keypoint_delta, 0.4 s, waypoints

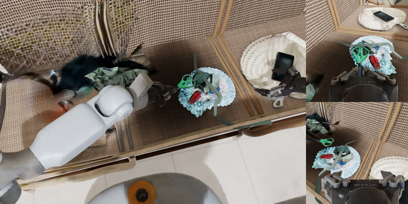R 375 864 465, -52 69 50, 69 0 72, 101. L 75 929 461, 62 64 45, 59 0 -81, 14. Camera 994, 0 91 41, 100 0 0

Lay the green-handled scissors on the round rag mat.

R500500500497500497503500503 L588501491498500501517500479
